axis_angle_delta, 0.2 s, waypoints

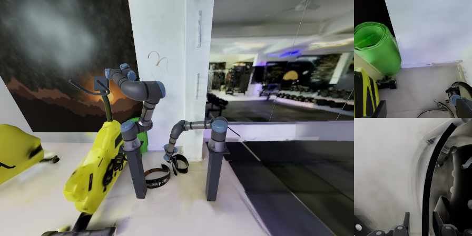R 404 77 70, 5 -21 -98, 21 -96 21, 33. L 373 431 1078, 50 -1 -87, -4 -100 -1, 88. Camera -751 -82 1202, 94 5 -34, 5 -100 -2

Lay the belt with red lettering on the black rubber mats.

right position: 0.0 -0.5 -1.8; rotation: -0.45 0.89 -0.03 0.1; gripper: 3.3
